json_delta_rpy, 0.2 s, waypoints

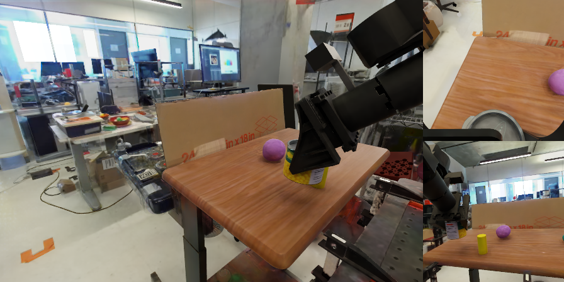R 426 115 85, 77 22 -60, 27 -96 0, 62. Camera 260 439 240, 75 -57 -33, -61 -80 -1

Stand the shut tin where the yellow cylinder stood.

{"arm": {"position": {"x": -15.0, "y": 0.4, "z": -32.9}, "rotation": {"roll": -0.9, "pitch": 2.5, "yaw": -0.4}, "grip": 0.28}}
